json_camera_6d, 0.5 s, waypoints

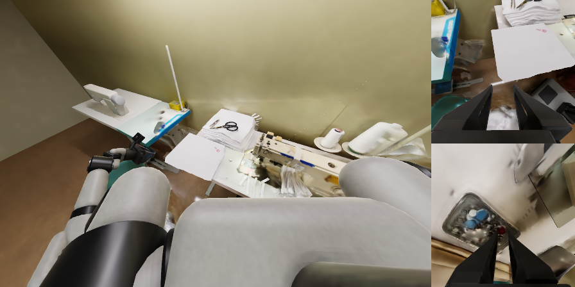R 704 320 562, -1 54 84, -31 -80 51, 19. L -361 55 668, 45 3 89, 79 45 -42, 39. Base. Camera 669, -2 -68 -74
{"right": {"position": [0.704, 0.320, 0.562], "rotation": [-0.950, 0.259, -0.176, -0.313, -0.799, 0.513], "gripper": 0.019}, "left": {"position": [-0.361, 0.055, 0.668], "rotation": [0.411, -0.894, -0.179, 0.792, 0.447, -0.416], "gripper": 0.039}, "base": [0.000, 0.000, 0.000]}

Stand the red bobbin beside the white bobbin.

{"right": {"position": [0.704, 0.325, 0.568], "rotation": [-0.950, 0.261, -0.172, -0.312, -0.802, 0.509], "gripper": 0.020}, "left": {"position": [-0.361, 0.055, 0.669], "rotation": [0.411, -0.894, -0.179, 0.792, 0.447, -0.416], "gripper": 0.040}, "base": [0.000, 0.000, 0.000]}
